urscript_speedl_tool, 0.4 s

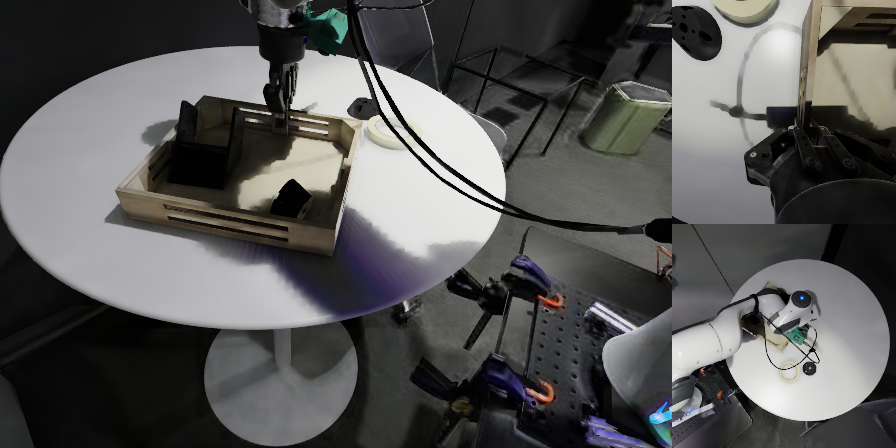R -67 340 630, 1 100 0, -17 0 -98, 15. Camera 384, 6 69 73, 100 -9 0

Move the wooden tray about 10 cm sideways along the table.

speedl(in_tool([-0.011, -0.020, -0.020, -0.01, -0.01, -0.10]), a=5)
rq_move(254)
